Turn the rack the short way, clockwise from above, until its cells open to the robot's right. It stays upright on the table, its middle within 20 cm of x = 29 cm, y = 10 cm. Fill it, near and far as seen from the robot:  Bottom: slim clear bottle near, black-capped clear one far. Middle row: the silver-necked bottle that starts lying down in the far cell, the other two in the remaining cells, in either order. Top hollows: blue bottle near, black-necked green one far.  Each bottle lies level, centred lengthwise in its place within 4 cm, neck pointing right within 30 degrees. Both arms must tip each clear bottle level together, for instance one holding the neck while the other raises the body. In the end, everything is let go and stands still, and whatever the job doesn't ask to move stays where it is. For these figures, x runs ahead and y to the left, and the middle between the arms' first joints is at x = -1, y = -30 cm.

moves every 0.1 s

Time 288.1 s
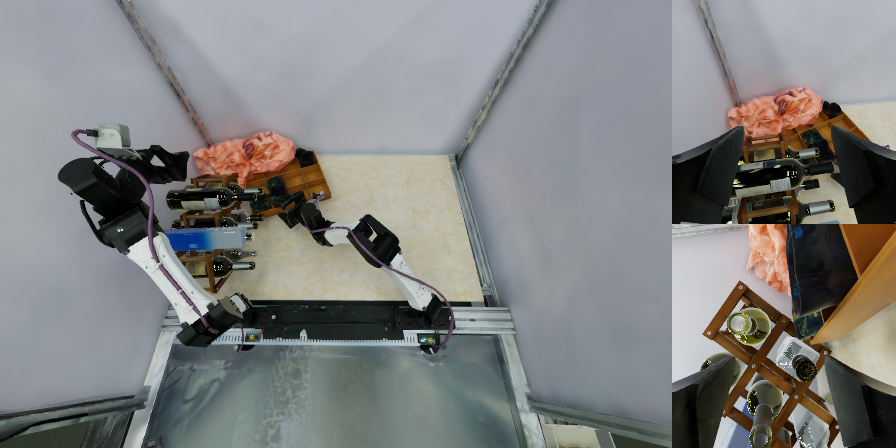C562 R435717390432515571504598483086 L390612366511498599599498489087

R519431502508501512500
R516432502508501512500
R511441501508500512500
R510448501507500510500
R509450502507500510500
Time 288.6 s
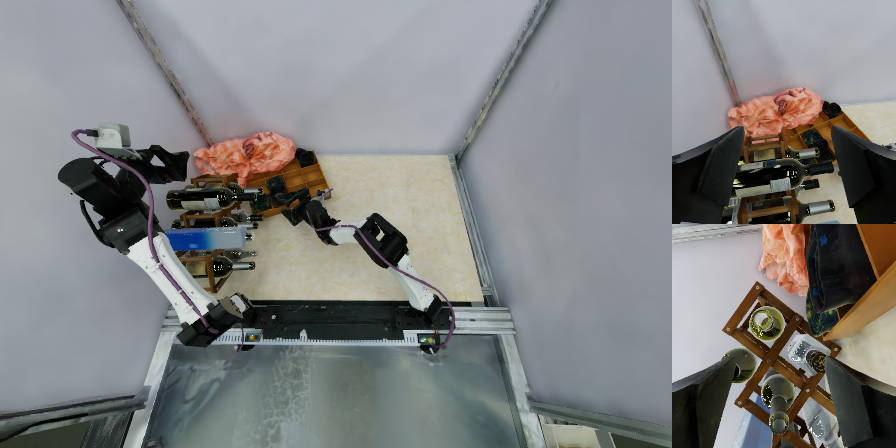C562 R440711389432514572502599484086 L390612366511498599599498489087

R511451502506500510500
R512447502507501510500
R511445502507501510500
R508446502507501511500
R505448503508500511500
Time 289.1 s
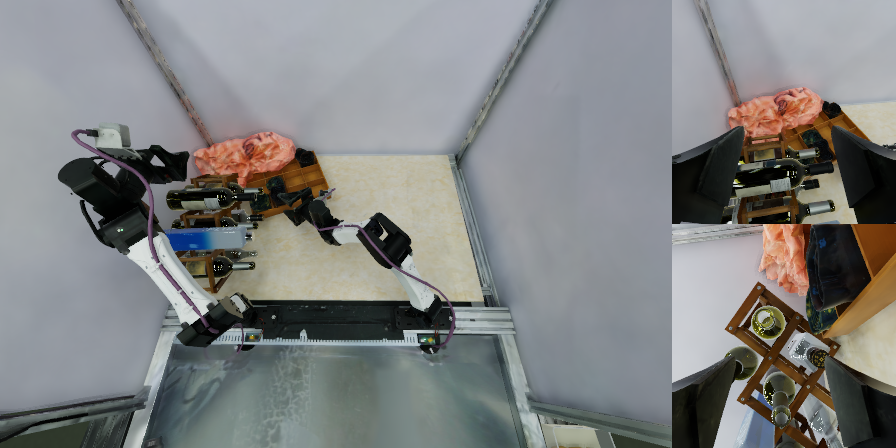C562 R442710388432514572503599483086 L390612366511498599599498489087

R504452504507500510500
R504454504507500510500
R504455504507501510500
R504455503507501510500
R503458503506501509500
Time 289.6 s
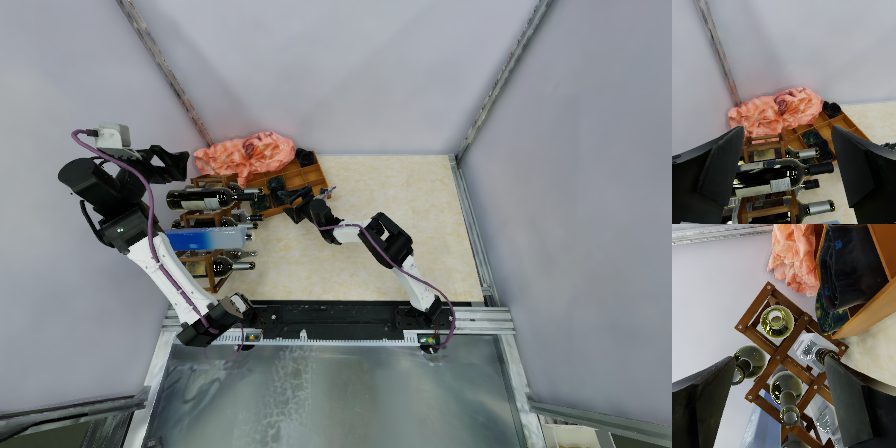C562 R443705389432509573499599486086 L390612366511498599599498489087

R502466502505500507500
R501482501502500504500
R500497501
R498507500
R498508500
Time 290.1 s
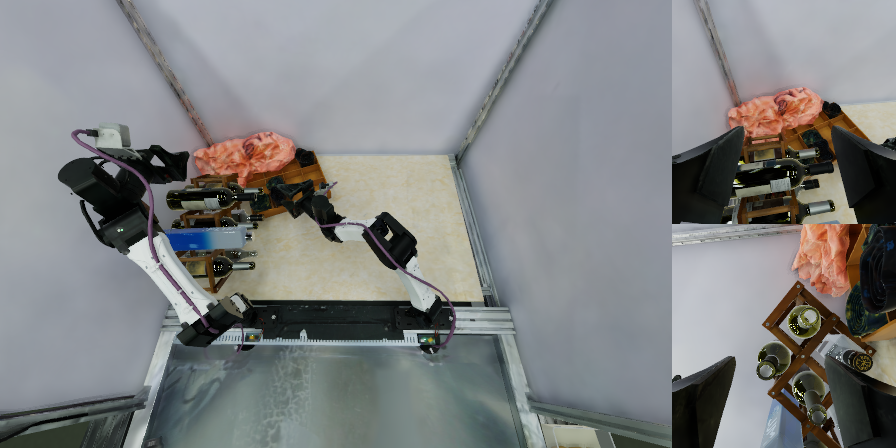C562 R444696390432502573493599491086 L390612366511498599599498489087

R498508500
R498508500
R498508500
R498508500
R498507500
R498506500
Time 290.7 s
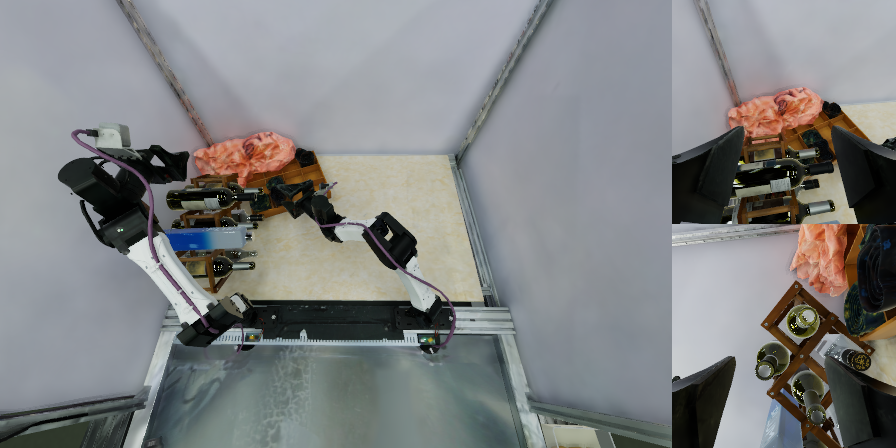C562 R444696390432503573494599490086 L390612366511498599599498489087

R499505500
R499504500
R499503500
R499503500
R499503500
R499503500
R499503500
R499504500
R499503500
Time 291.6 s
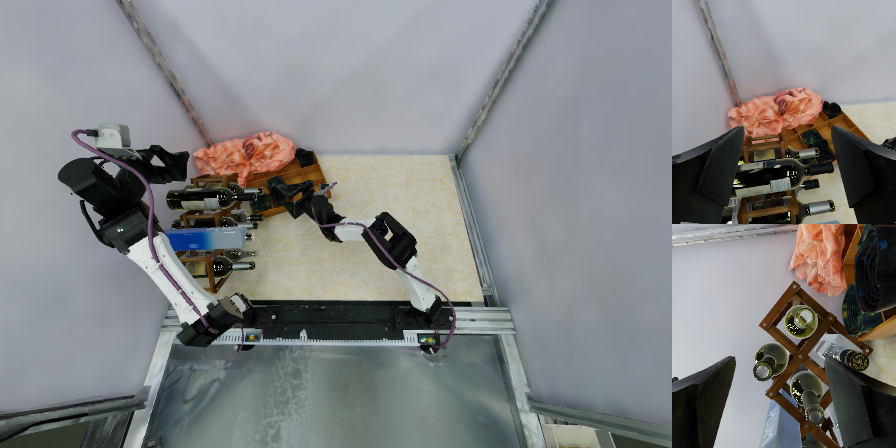C562 R443697390432504573494599489086 L390612366511498599599498489087

R499502500
hold
hold
hold
hold
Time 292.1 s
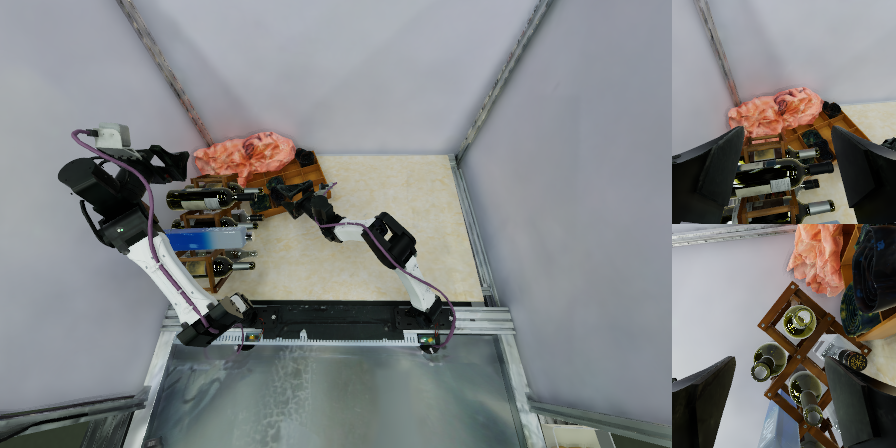C562 R443698390432504573494599489086 L390612366511498599599498489087

hold
hold
hold
hold
hold
